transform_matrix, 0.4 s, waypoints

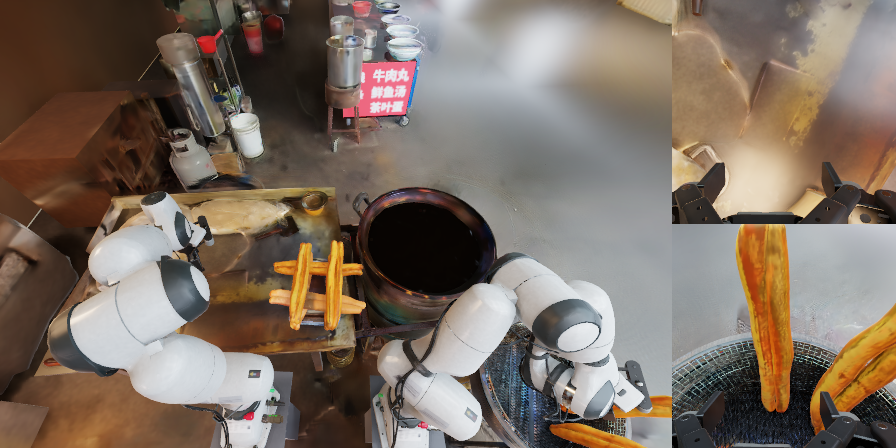R 31 -875 135, -16 -60 -78, -96 27 -2, 89. L 406 504 232, 0 1 -100, -85 -53 0, 90. Camera -120 -38 1156, 62 2 -78, 4 -100 0
right matrix: -0.223 -0.962 -0.156 0.031 -0.751 0.272 -0.602 -0.875 0.621 -0.017 -0.783 0.135; gripper: 0.089
left matrix: 0.528 -0.849 -0.005 0.406 -0.849 -0.528 0.005 0.504 -0.007 0.001 -1.000 0.232; gripper: 0.090

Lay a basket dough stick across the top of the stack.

right matrix: -0.218 -0.959 -0.179 0.014 -0.690 0.281 -0.667 -0.958 0.690 -0.022 -0.723 0.056
left matrix: 0.528 -0.849 -0.005 0.406 -0.849 -0.528 0.005 0.504 -0.007 0.002 -1.000 0.232
